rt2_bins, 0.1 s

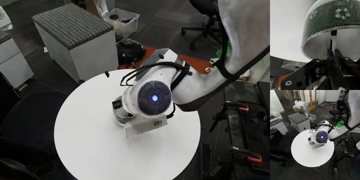R 604 0 90, 34 -55 -76, 84 54 -1, 9. Camera 468 417 610, 17 -67 -72, -97 -23 -2

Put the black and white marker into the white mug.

0 128 128 127 128 129 128 255
